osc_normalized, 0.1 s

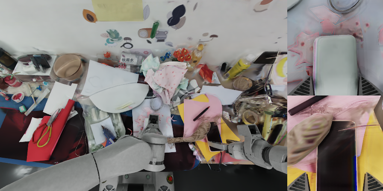R 515 -403 38, 22 12 -97, 12 -99 -10, 87. L 552 -65 26, 25 -2 -97, -9 -100 0, 69. Camera 459 -28 743, 39 0 -92, 3 -100 1

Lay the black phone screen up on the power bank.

[-0.003, 0.000, -0.016, 0.000, 0.000, 0.000, -0.47, 0.000, 0.000, 0.000, 0.000, 0.000, 0.000, 0.08]
